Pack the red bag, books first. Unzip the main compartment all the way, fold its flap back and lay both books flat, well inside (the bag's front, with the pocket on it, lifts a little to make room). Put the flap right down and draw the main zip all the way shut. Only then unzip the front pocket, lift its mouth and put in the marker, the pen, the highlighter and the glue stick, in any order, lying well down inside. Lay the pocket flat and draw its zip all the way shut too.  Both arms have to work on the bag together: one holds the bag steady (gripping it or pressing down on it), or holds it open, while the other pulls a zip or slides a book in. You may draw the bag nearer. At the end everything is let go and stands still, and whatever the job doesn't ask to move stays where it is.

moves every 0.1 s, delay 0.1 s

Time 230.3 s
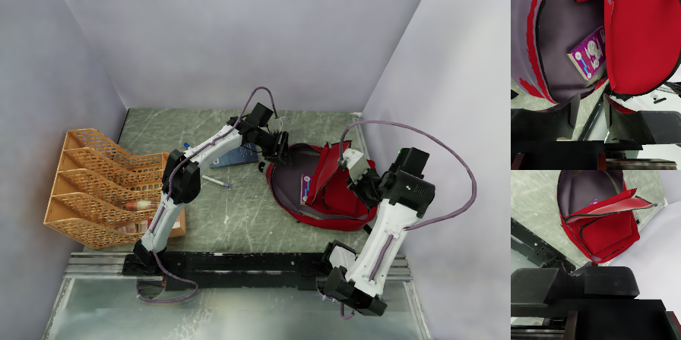C559 R578670336479581555568472567000 L535698380582556491546424454047

L503492497
L502501499
L501503500
L501504501
L501504501
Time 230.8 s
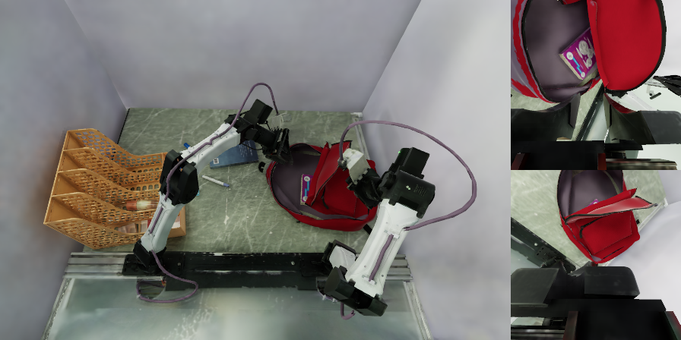C559 R578670336479581555568472567000 L535695379584553489543422454047

L501505501
L501505501
L501505501
L501505501
L501505501
L501505501
L501504501
L501504502
L501504502
L500505502
L500507501
L500507500
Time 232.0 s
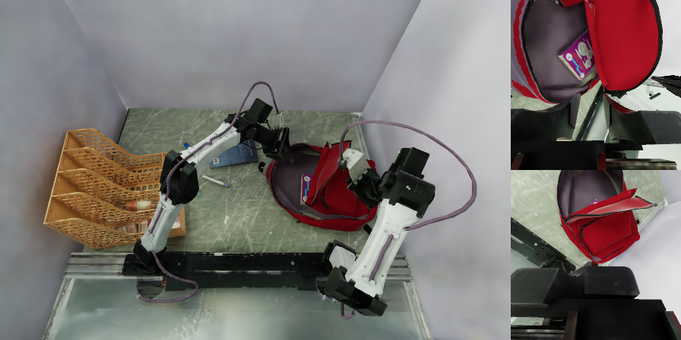C559 R578670336479581555568472567000 L535694380584553489543422454047

L500505500
L499503500
L499502500
hold
R485494504494508505500 L476494508496493506486
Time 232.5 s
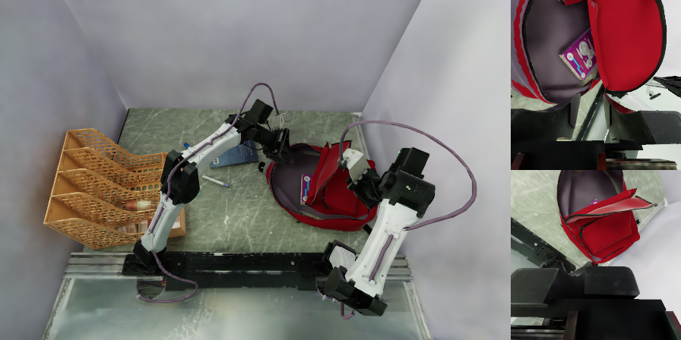C559 R578670336479581555568472567000 L535695380584553489543422454047

R469488508487516509500 L453488517491486511486
R456482513483522516500 L432480524489480513475
R457477517483530520500 L418468531491476512484
R461482523482534524500 L414457531494475509477
R459484526483532526500 L416453524495476508487
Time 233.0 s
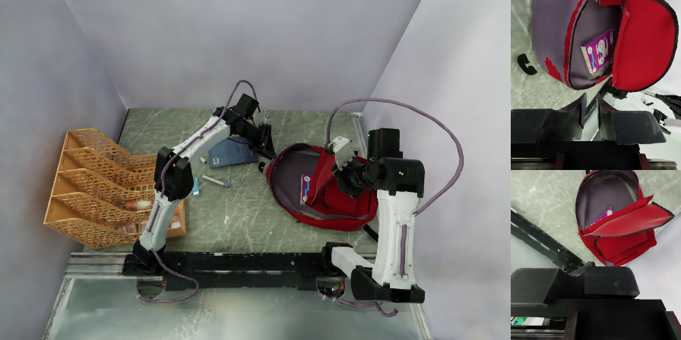C559 R561666342470587540582502557000 L512693391576564501563426477010

R452489539484522519500 L420468519497479510484
R446490553485513514500 L423487519497481513494
R443495567489506509500 L425506522499483516500
R445500575492504507500 L425516524502485518500
R448503574497503507500 L425521526504487519500
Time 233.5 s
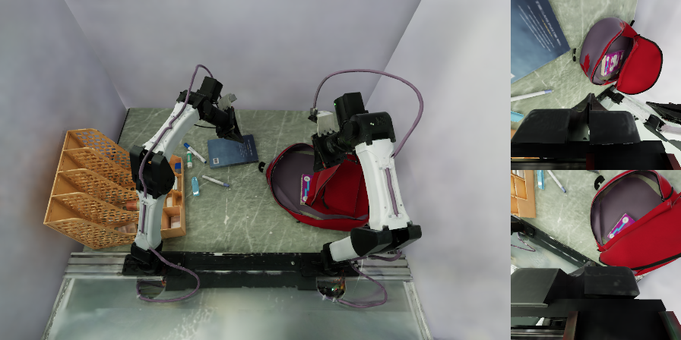C559 R545667361464590525586522545000 L488691401565574514575435495000

R449501573503502508500 L424525527504488520500
R451508571508501508500 L424527528505489520500
R453516570511499507500 L424530530506489519500
R456526571516498506500 L429540528505490518500
R457530575521498506500 L435548528505491517500
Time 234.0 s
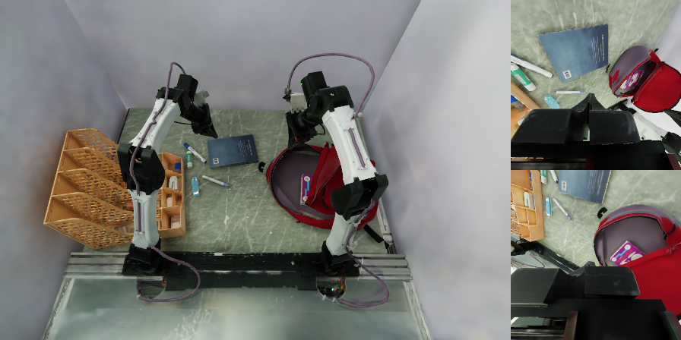C559 R530676386460588525586526545000 L462701412545585527587452506000

R458534578525498505500 L455561522498495515500
R459539580526498504500 L472571517492498512500
R458542584527497504500 L486555511492500508500
R459543586528497504500 L491532507495501505500
R464546576522497502500 L493502506502501503500
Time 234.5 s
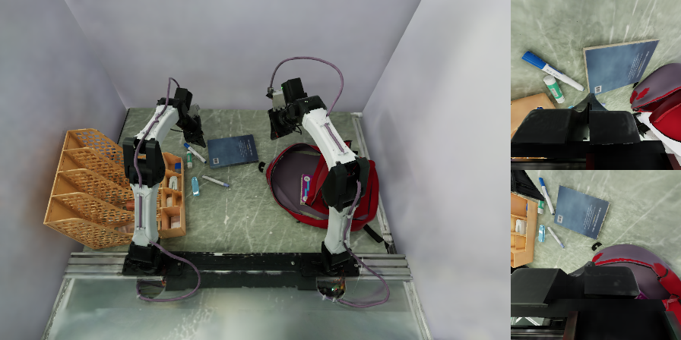C559 R517695410456580541583519552000 L452726416532593518593465514000

R468549566517497500500 L495485507505501502500
R477559546505497496500 L495486505504501501500
R483566531496497492500 L495487504504501501500
R488540521497498494500 L496489503503500501500
R491513513500498496500 L496492500
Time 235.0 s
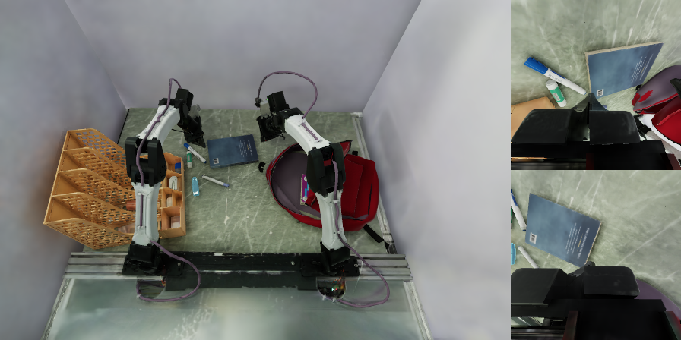C559 R511724426459583539583515553000 L452724418532593521593465512000

R494492505503498498500 L496493499
R492480508506498500500 L497493500
R492482508506498500500 L498493500
R493484507506498500500 L499494500
R493486506505498500500 L499496500
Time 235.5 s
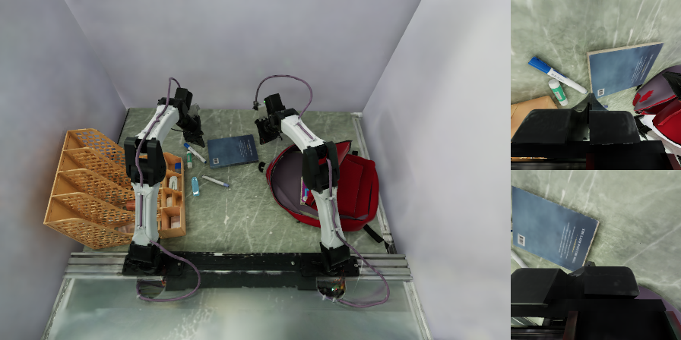C559 R511724426460583539583514554000 L451723418531593522593466512000

R496492503503499500500
R498494502
R500497501 L500502499
R501497501 L501502499
R501497501 L501502499
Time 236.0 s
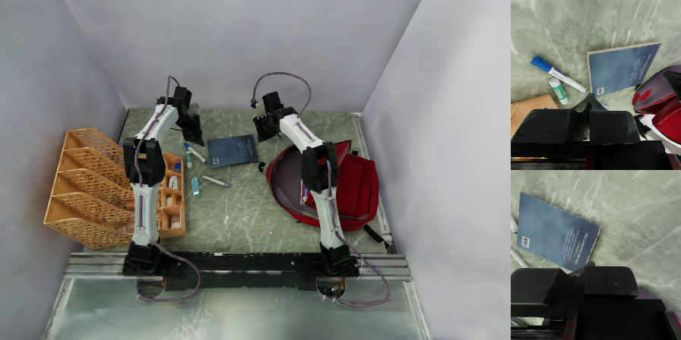C559 R510722427460582541582513555000 L451722418531592522593466512000

R500497501 L501502499
R500497501 L501502499
R500497501 L501502499
R501498501 L501502499
R501498501 L500502499
R500498501 L500502499
R500498500 L500502499
L500502499
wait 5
R501509500499500499500 L502510501499500500500
R502519500497500499500 L503520501497501500500
R502519500 L503519501
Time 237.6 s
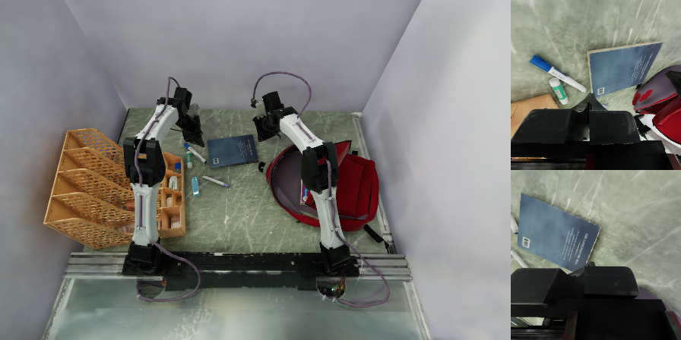C559 R510722427460582541582513555000 L451723417531593521593466512000

R502526500497500499500 L503525501
R502532500497500498500 L503531501497501501500
R502533500497500498500 L503531500497501501500
R503539498496500498500 L503532500497501501500
R504542497495500498500 L503532501
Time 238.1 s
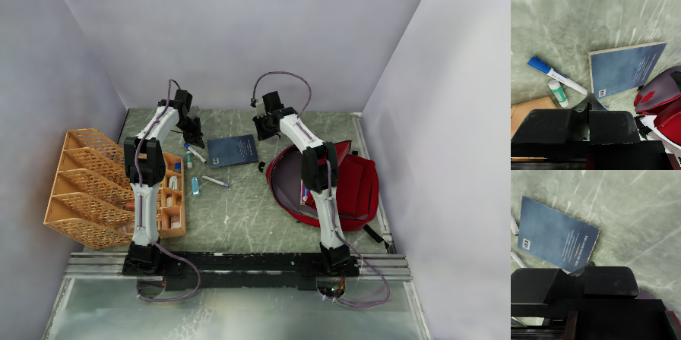C559 R509723428460581542582512555000 L451726417531593521593466512000

R504544496495500498500 L503533501497501501500
R504540497495500498500 L503529501497501501500
R504541497495500498500 L503529501497501501500
R504540497495500498500 L503529500497501501500
R504543496495500497500 L503531499496501501500
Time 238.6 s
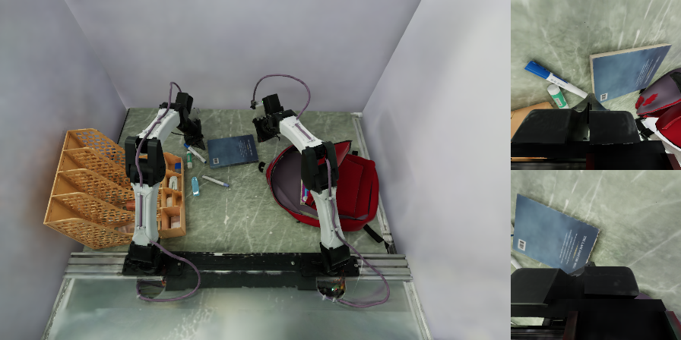C559 R509725428459581543582512555000 L451729418531592522593466512000

R504545495494500497500 L502532498496501501500
R505544495494500497500 L502530498496501501500
R505541494494500497500 L502527498496501501500
R505538494494500497500 L502524499497501501500
R505536494494500497500 L503522499497501501500
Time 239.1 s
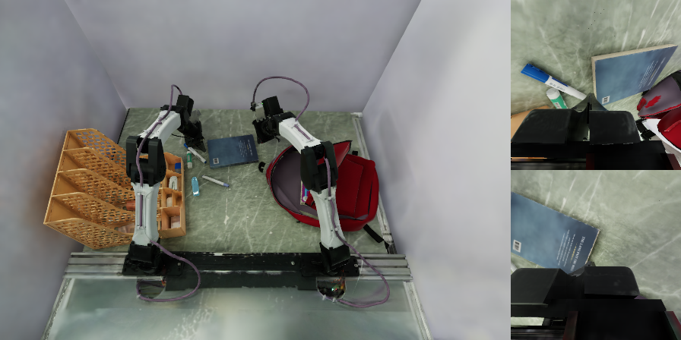C559 R509728428459581542582512555000 L451732418531593521593466512000

R505535494494500497500 L502522499497501501500
R505535494494500497500 L502521498496501501500
R505532494494500497500 L502519498497501501500
R504522495496500498500 L502513498
R502508498 L502503500
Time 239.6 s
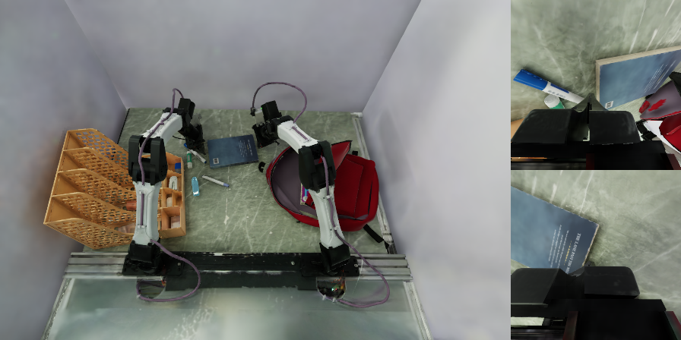C559 R510737427461584538583514555000 L451738417531594518593467514000

R501498500 L501497501
R501498499 L500497501
R501498498 L500497500
R502499498 L500497500
R502498498 L500497500
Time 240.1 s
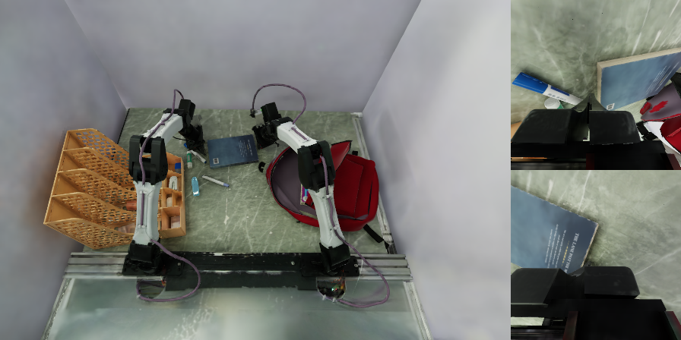C559 R509737427461583539582513555000 L451738418530593519594467513000

R502498498 L500497500
R501499498 L500497500
R501499498 L500497500
R501498498 L500497500
R502498498 L500497500
R502499498 L500497500
R501499498 L500497500
R501499498 L500497500
R501498498 L500497500
R501498498 L500498500
R501498498 L500498500
R501499498 L500498500
R494498496499499501500 L506497500500500499500
R486497494 L512496501501500498500
R477495491499497504500 L521494502502501495500
R469493488498495507500 L527491504503502492500
R465492487498494509500 L527489505503502491500
R462491486498493510500 L525488507503501489500
R469491488498493509500 L531486500501501485500
